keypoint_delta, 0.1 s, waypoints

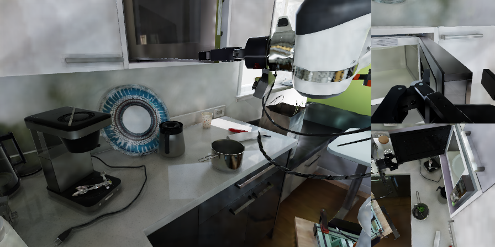R 60 16 571, -86 6 51, -51 -2 -86, 70. Camera 561, 0 36 93, 100 0 0

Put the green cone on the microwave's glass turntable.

R512543496496497495503500502
